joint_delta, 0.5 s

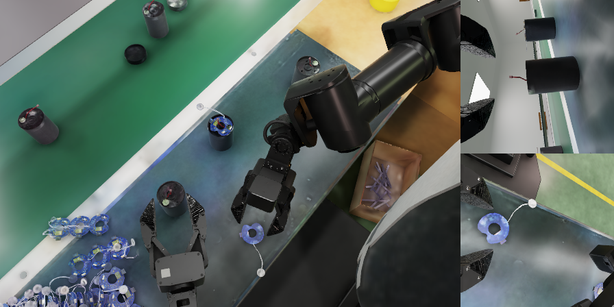R joints -40 -32 80 -119 -1 52 49, 241 65 24, -16 48 -86, 95 31 0, 59. L joints -25 69 -87 -104 -147 39 -27, 384 154 134, 80 -59 -14, 60 79 12, 59. Camera 175 217 792, 26 -29 -92, -75 -66 0

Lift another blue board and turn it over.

R505507505512503492494501 L500500500500500500500501
